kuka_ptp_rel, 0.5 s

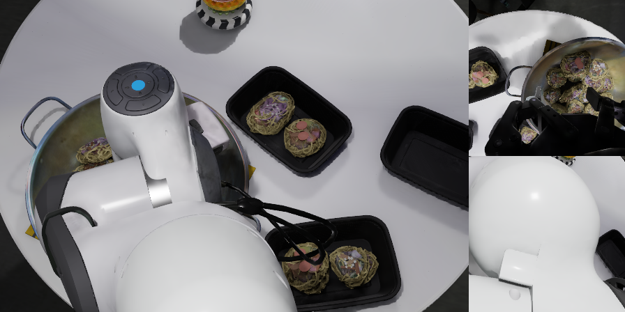R joints -12 11 -3 -129 0 142 29, 530 -147 169, 3 -2 -100, 69 72 1, 77. Camera 141 -13 1105, 40 -25 -88, -53 -85 0

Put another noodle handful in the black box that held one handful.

PTP_REL {A1 0.92, A2 0.91, A3 0.21, A4 1.75, A5 -0.30, A6 -1.51, A7 1.99}
GRIP(77.0)
